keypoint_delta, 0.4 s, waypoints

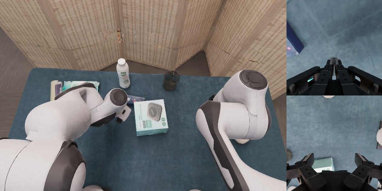R 285 746 245, 0 100 0, -5 0 -100, 85. L -174 965 356, -29 94 17, -48 1 -88, 2. Camera 1047, 2 90 43, 100 -2 0

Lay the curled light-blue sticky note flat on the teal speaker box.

L500494495498500502494501494
